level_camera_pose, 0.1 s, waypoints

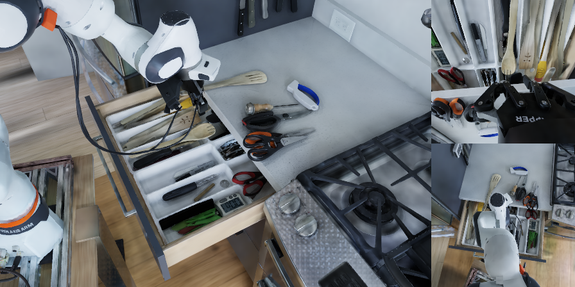R -57 783 835, 12 98 14, -44 -7 90, 44. Camera 798, 0 75 66, 100 0 0
R486696459512598514456493590044

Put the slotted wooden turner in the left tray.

R486684463509599512459493591044
